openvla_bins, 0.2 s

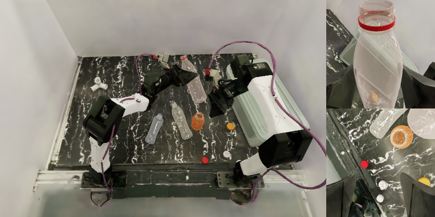R 209 1 819, -61 37 70, 46 -56 69, 69. L 125 -156 887, 82 -55 12, 27 18 -95, 60. Camera 944, -2 -50 -86

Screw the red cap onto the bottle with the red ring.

126 146 130 128 130 108 193 124 131 131 140 114 123 159
